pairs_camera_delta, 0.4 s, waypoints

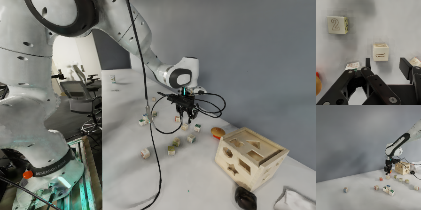R 166 88 667, 5 88 47, -67 -32 67, 55. Camera 450, -4 -89 -45

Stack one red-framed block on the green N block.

position x=+3 y=+8 z=-1 rotation rx=-2.1 ry=-0.3 rz=+0.7
